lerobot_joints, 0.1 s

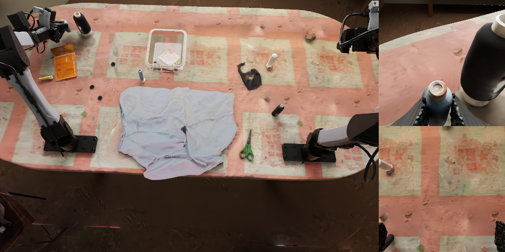R joints -14 77 99 -84 -6 -12, 275 -514 306, 47 -1 -88, -1 -100 1, 94. L joints 26 126 76 12 48 30, 528 579 70, 79 -45 -40, -49 -87 2, 21. Camera -266 -6 962, 35 1 -94, 4 -100 0
{"right_j1.pos": -13.7, "right_j2.pos": 77.1, "right_j3.pos": 99.0, "right_j4.pos": -84.2, "right_j5.pos": -5.6, "right_j6.pos": -12.3, "right_grip.pos": 100, "left_j1.pos": 25.9, "left_j2.pos": 125.7, "left_j3.pos": 76.5, "left_j4.pos": 11.7, "left_j5.pos": 48.4, "left_j6.pos": 29.5, "left_grip.pos": 22}

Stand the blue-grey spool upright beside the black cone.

{"right_j1.pos": -13.7, "right_j2.pos": 77.1, "right_j3.pos": 99.0, "right_j4.pos": -84.2, "right_j5.pos": -5.6, "right_j6.pos": -12.3, "right_grip.pos": 100, "left_j1.pos": 25.8, "left_j2.pos": 129.1, "left_j3.pos": 75.7, "left_j4.pos": 16.9, "left_j5.pos": 50.0, "left_j6.pos": 28.7, "left_grip.pos": 18}
